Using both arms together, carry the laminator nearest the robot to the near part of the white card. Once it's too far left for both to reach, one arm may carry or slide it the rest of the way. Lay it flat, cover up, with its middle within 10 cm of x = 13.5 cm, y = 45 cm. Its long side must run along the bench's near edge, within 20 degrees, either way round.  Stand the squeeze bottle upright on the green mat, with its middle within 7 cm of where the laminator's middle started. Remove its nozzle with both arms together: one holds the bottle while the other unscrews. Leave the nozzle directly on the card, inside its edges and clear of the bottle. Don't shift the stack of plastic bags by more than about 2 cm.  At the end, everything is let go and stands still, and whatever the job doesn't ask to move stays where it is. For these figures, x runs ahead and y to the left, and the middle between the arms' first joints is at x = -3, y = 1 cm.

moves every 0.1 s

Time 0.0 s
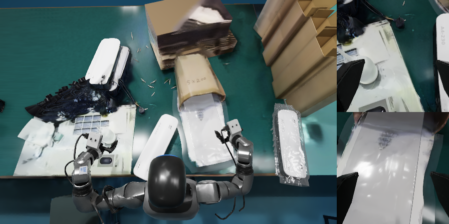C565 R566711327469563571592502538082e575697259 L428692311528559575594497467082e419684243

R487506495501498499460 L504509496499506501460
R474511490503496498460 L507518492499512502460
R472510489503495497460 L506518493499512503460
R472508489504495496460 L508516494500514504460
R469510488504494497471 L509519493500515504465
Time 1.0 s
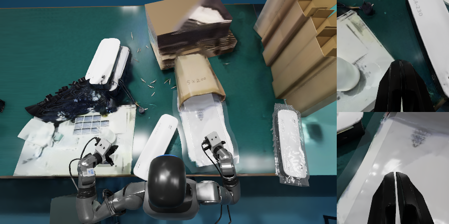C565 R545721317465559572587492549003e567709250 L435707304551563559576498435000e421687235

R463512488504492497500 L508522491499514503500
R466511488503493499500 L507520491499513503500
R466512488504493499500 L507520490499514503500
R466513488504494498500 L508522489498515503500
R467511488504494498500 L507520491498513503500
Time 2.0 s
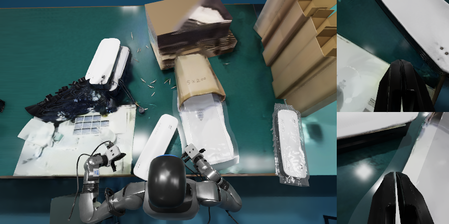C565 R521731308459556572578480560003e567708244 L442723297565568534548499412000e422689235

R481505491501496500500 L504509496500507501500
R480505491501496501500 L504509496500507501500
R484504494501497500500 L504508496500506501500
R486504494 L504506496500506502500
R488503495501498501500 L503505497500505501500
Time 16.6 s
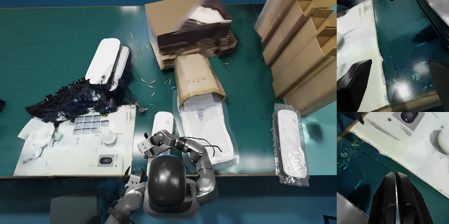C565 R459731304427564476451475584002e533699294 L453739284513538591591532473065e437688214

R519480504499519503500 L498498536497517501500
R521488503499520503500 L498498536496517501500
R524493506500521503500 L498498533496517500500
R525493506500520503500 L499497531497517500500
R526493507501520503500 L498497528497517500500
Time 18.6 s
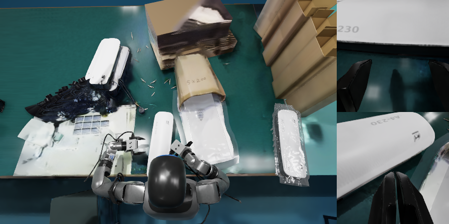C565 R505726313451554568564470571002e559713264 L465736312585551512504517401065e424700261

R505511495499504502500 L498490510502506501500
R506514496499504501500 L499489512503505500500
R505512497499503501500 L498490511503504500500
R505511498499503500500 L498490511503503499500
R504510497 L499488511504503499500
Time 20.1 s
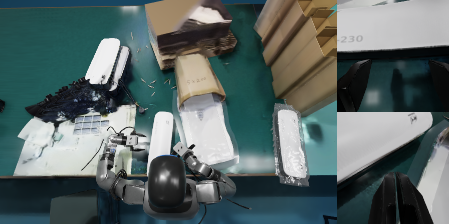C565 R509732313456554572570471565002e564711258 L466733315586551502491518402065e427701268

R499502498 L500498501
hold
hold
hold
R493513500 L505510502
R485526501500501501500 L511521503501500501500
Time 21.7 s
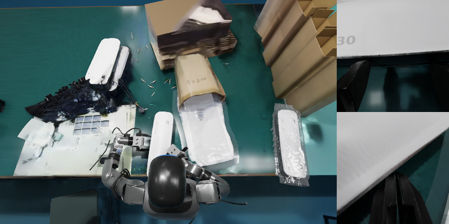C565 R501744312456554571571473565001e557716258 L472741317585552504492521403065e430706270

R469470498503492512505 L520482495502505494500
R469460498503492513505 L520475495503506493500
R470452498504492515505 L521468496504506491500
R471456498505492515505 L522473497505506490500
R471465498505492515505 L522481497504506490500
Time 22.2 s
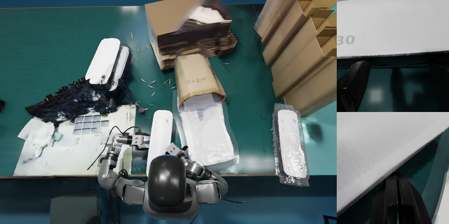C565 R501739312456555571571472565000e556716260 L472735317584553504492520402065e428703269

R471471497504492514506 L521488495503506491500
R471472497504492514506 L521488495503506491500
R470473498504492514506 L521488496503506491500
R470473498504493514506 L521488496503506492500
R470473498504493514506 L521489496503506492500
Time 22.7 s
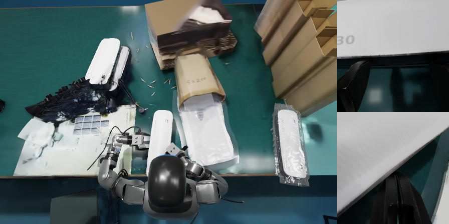C565 R501739312457555571571472565000e556716260 L472735317585553504493520402065e428703269

R470473497504492514506 L521488495504506492500
R471473497504492514506 L521488495504506491500
R470473497504492514506 L521488496504507491500
R470473497504492515506 L521488496504507491500
R470473497504492515506 L521488496504506491500
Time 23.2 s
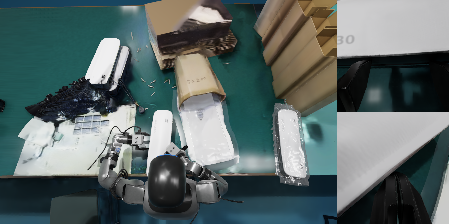C565 R501739312457556571571472565000e556716261 L472736317585553504493519402065e428703268

R470473497504492515506 L521487496505506491500
R470473497504492515506 L521487496504507492500
R470471500504489514506 L520488497504504492500
R469469504505487514506 L519489499504502492500
R467467508505482514506 L518486501505498491500
R466468510504479514506 L518484502505495491500
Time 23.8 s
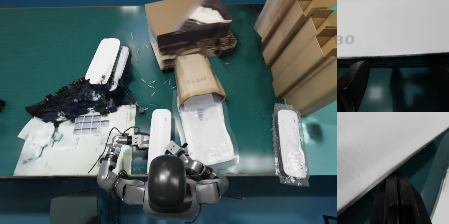C565 R500738315452556568565471570000e557714264 L471736318584553511500519402065e427702267

R462469508504475514506 L516481500505492491500
R460469506504474515506 L516480499505491491500
R458470501504472515506 L516480495506490490500
R457471497504471515506 L516479494506489490500
R456471494504471514506 L516478492507489489500
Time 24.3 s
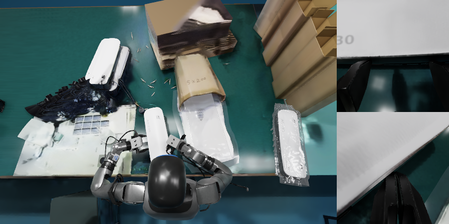C565 R497737321437557553547474584000e560708273 L468736317578554531525519405065e423699258

R456470491504472513506 L516476493508490488500
R457470487503472512506 L518474492510490487500
R457471484502472512506 L518473491511489487500
R458473480501472511506 L519472489512489487500
R459474477500472510506 L519470490512490487500
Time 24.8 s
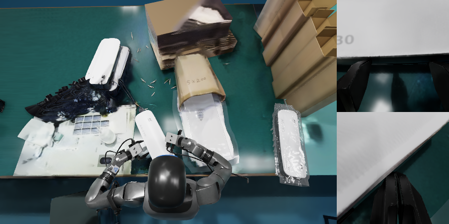C565 R493737323428559537527475593000e560705279 L466737311569551551550518415065e422696246

R461474475500472510506 L520469490513490487500
R462476473499471509506 L520469490514489487500e507505472
R462477470499471509506 L519469489515489488500e509506470
R462479468499472508506 L518468489516490490500
R462481465498472508506 L517468488517490491500
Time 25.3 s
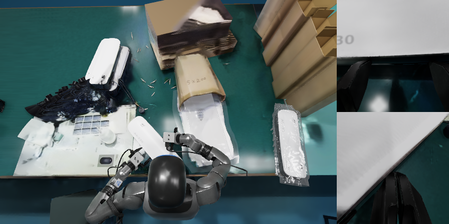C565 R489736321423561520506476597000e558701284 L466737302556546569571517431065e425695233

R463482463497471507506 L517468488517489490500
R463483461497471507506 L517468488517488490500
R465485459497472506506 L517469488517489490500
R464487456496472505506 L515469487518488491500
R464487455496471504506 L513468487518488491500
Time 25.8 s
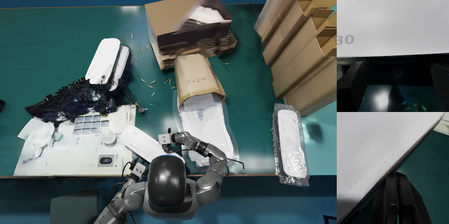C565 R482735316423564503485477596000e553700288 L465738293536541584586520453065e433695220

R462488454496470505506 L510468489518488491500
R462490455495470505506 L509469491517488492500
R459492455495470505506 L504470492516487492500
R457492455496469505506 L502470494516487492500
R467491459496474506506 L506469501516493493500
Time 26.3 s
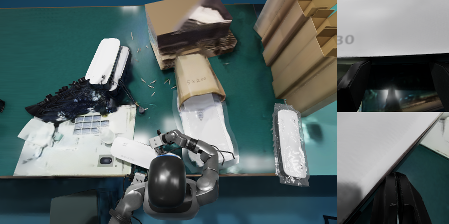C565 R472736311425565487464477591000e544699292 L461739284515539591594522475065e441692211

R470491461495476505506 L507470504515495493500
R471491461495477505506 L506470504515496493500
R469491461495477505506 L504470504515495493500
R473491462496478505506 L507470506515496493500
R476490463496479505506 L508470508515497493500
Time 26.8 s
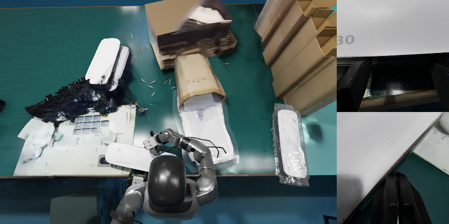C565 R464737308428565476452478585000e535699294 L457740280503538592597523488065e445690209

R478490464496480505506 L509470509515498493500
R479490464496481505506 L509470510515499494500
R479490464496481505506 L509470510515499494500
R479489464496481505506 L509471510515498494500
R481489465496482504506 L509471510515499494500
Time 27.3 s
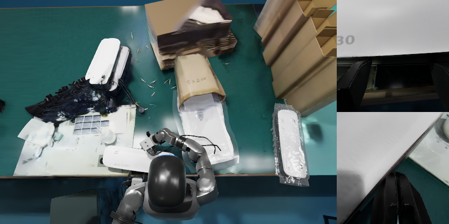C565 R460738307429565472447477581000e530698294 L455740278497538593597522494065e446690208

R484489465496483504506 L511471512515501494500
R486489466496484504506 L512470512515502495500
R488489467495485504506 L513470513515502495500
R488489467496485504506 L513470513515502494500
R488489467496485504506 L513471513515503494500
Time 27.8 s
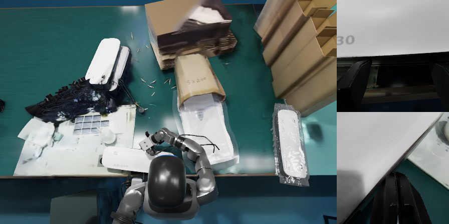C565 R460738306430565471445477581000e529698294 L454740278496537593597523495065e447690208

R488489467496485504506 L513471513514503494500
R488489467496485504506 L513471513514502494500
R488489467496486504506 L513470514514502494500
R488489467496486504506 L513470514514502494500
R487495467496486505506 L513476514515502495500
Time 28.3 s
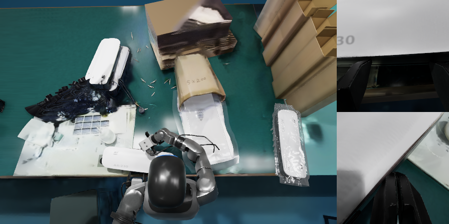C565 R460738306430565471445477581000e529698294 L454740278496537593597523495065e447690208

R487501468496486505506 L514481515515503495500
R490505474496488503506 L513486511512503495500
R493508477497490501506 L512490507508503496500
R500500500500500500506 L500500500500500500500
R500500500500500500506 L500500500500500500500
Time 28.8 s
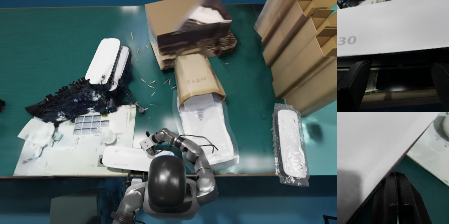C565 R460740308428564473447475581000e528699294 L454740279497533594597523495065e447692209

R498498496499498500506 L500499499
R497498496498497500506 L501498499
R495496495499496501506 L502498497
R495495494499495502506 L502498496
R493493494499495502505 L502498496
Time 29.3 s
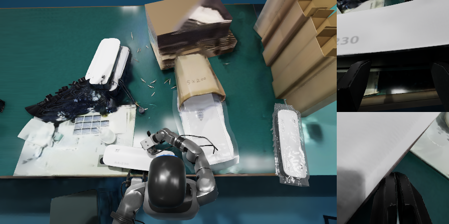C565 R461742309429566474448477582000e527699293 L454740280498532595597524494066e446692209

R493492493499495502505 L502499496
R493491493500495502505 L503499496
R492490493500495503506 L503499496
R492490493500495503506 L503499496
R492490493500495503505 L503499497
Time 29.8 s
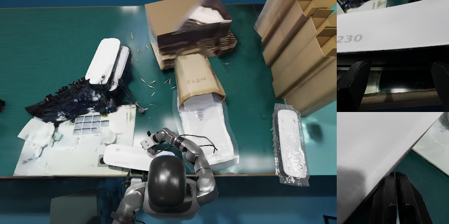C565 R461743309430566473447478582001e527699293 L453740279496532595597524496066e447692209

R492490493500496503505 L504499498
R492490494500496503505 L504500498
R492490494500496503505 L504500499
R492490494500496503505 L503500499
R492490494500496503505 L503500500
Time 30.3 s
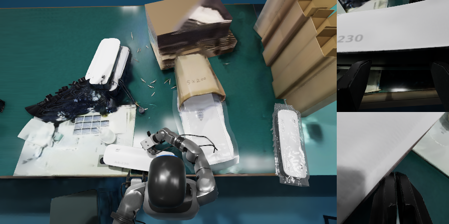C565 R461743309430566472447478582001e527699293 L453740279495532595597524497066e447692208

R492491495500497503505
R492491495500497503505
R492491496500497503505 L501502496
R493491498500497503505 L500503493
R493491501500497503505 L498504487
R493490505500497503505 L495505483
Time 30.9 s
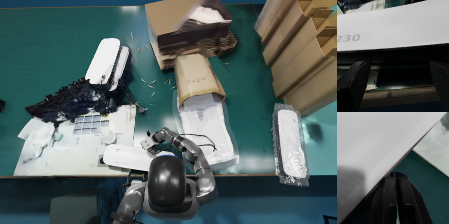C565 R461742309431566471445478581001e526698293 L454739277498531595597523495066e447690208

R493487507500498503505 L487492484
R494483507500500503505 L479479487
R496485507 L479478493
R497485507 L474476499501497500500
R498485509 L470474500500497500500
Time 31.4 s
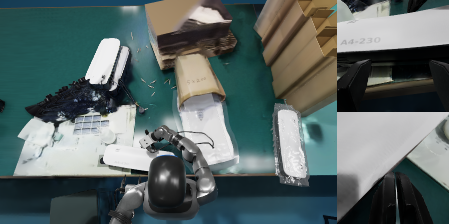C565 R459738309431564468443478579002e524696294 L449731272500532595597522493066e443680208

R498487509 L472477500500496500500
R500487511 L470478503500496500500
R500487511 L468479504500496500500
R500487511 L468480504500496500500
R500490510 L476487504501495501500
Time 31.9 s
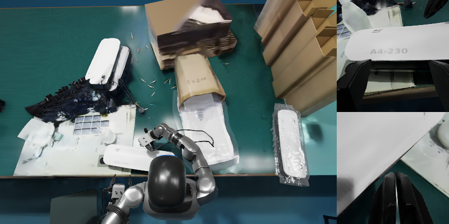C565 R459735311431564467442478579002e523695295 L439722272499533594598520494066e437668213

R500491509 L479489503501496501500
R501492509 L480491502500497501500
R500491509 L480491501499497501500
R500491509 L480493501499496502500
R500492509 L482494501499497502500
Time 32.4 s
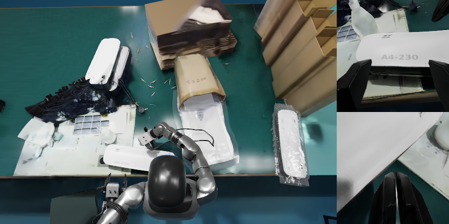C565 R459733311431564467442478579002e523694295 L435718273499533594598518495066e435664217

R500493508 L483495501500497502500
R500493508 L484495500500497502500
R500492508500501500500 L484496500499497502500
R500492508 L484496500499497502500
R500494509 L486498500499497503500
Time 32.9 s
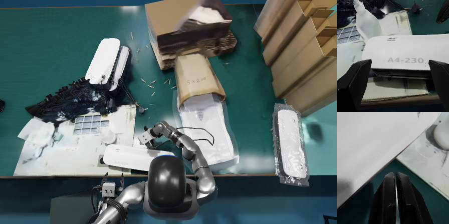C565 R459732312432565467442479578002e522693296 L432715274499533594598517495066e433661219

R500495506 L488499499500497503500
R499494506501503501500 L490501499499497503500
R499494506 L490501499499497503500
R500496507501503501500 L491501499499497503500
R500497505 L491501499499497503500
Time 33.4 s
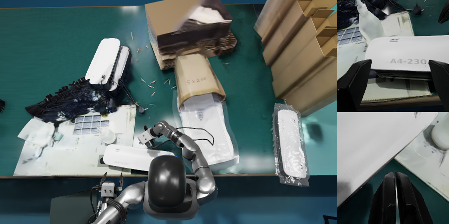C565 R459731313431564468443478579002e522692296 L431715274498532595598518496066e433661219

R500497504 L493502498499498502500
R500498502 L495502498
L497501499
hold
hold
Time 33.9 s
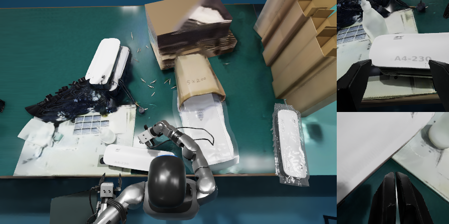C565 R459731314430564469444477579002e523692296 L429715273496534594598520497066e433661219

hold
L500500501e500500500
L499501503500501501500e500502500
L497504505500501503500e499504499
L495507508499501504500e499507498
L492509511499501505500e498509497
L490510514499500506500e498511497
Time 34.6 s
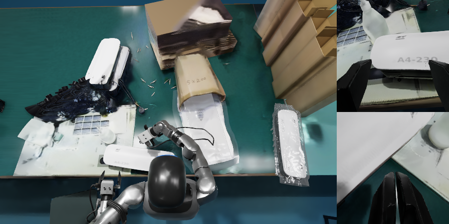C565 R459731314430564469444477579002e523692296 L427718277496533594597524496066e433664218

L488510517499500507500e498513498
L486510518498499508500e498514498
L484509521498499508500e497516498
L483508523498498507500e497518499
L481507525498497507500e496520500
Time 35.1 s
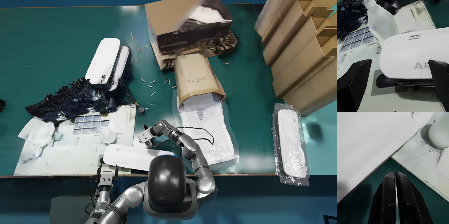C565 R459731314430564469444477579002e523692296 L420722286490534593594534497066e432672217

L479505526498496506500e496521501
L478502527498496505500e496522502
L477499527499495504500e496522503
L477497526499494503500e496522505
L477495525498493502500e496522506
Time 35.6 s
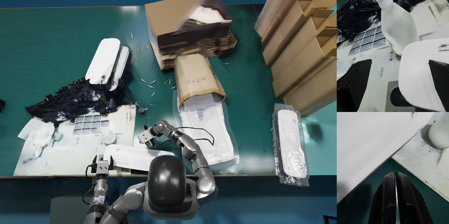C565 R459731314430564469444477579002e523692296 L411723297482535592592538504066e430682218

L478493523498493500500e497522507
L481490522499493498500e497521509
L484487520499494496500e497520510
L487486518500494494500e497520511
L490485516500495493500e498519512
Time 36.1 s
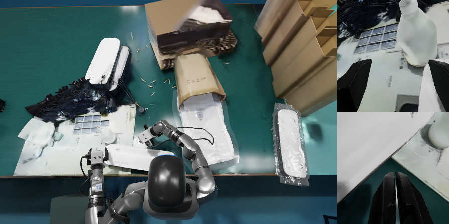C565 R459731314430564469444477579002e523692296 L404721306475538589594531513066e429692223

L493485515500496492500e498518514
L496485513500497492500e498517514
L498485511501498491500e498515514
L501485509501499491500e499514514
L502484508502499491500e499512514
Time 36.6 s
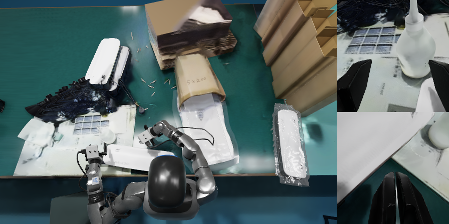C565 R459731314430564469444477579002e523692296 L404718310478542588597516516066e429699228

L504485506501500491500e499511514
L505486505502501492500e499509513
L506486504502501493500e499507512
L505487504502501495500e499506510
L505487504502502496500e499504509
